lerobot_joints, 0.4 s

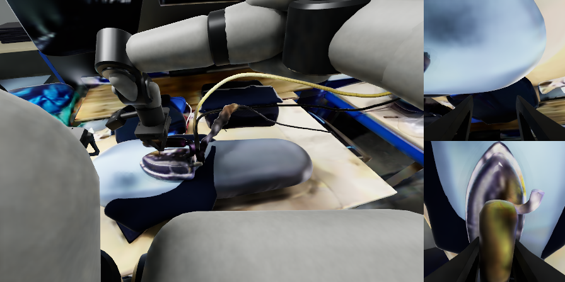R joints -92 -15 -75 -77 55 77 -37, 372 202 227, -1 0 -100, 100 2 -1, 30. L joints -68 101 -73 -113 -95 -46 5, 357 413 214, 33 -4 -94, 9 100 -1, 45. Torso joints 559. Base. Camera 62 58 571, 68 0 -73, -1 -100 -1
{"right_j1.pos": -92.1, "right_j2.pos": -15.1, "right_j3.pos": -75.4, "right_j4.pos": -77.4, "right_j5.pos": 54.6, "right_j6.pos": 77.0, "right_j7.pos": -36.6, "right_grip.pos": 34, "left_j1.pos": -67.7, "left_j2.pos": 101.0, "left_j3.pos": -73.2, "left_j4.pos": -113.2, "left_j5.pos": -94.8, "left_j6.pos": -46.3, "left_j7.pos": 5.1, "left_grip.pos": 50, "t1.pos": 559.4, "forward.pos": 0.0, "left.pos": 0.0, "turn_left.pos": 0.0}

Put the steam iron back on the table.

{"right_j1.pos": -92.7, "right_j2.pos": -13.9, "right_j3.pos": -74.1, "right_j4.pos": -78.9, "right_j5.pos": 52.5, "right_j6.pos": 78.1, "right_j7.pos": -38.4, "right_grip.pos": 0, "left_j1.pos": -67.7, "left_j2.pos": 101.0, "left_j3.pos": -73.2, "left_j4.pos": -113.2, "left_j5.pos": -94.8, "left_j6.pos": -46.3, "left_j7.pos": 5.1, "left_grip.pos": 49, "t1.pos": 559.4, "forward.pos": 0.2, "left.pos": 0.1, "turn_left.pos": 0.0}
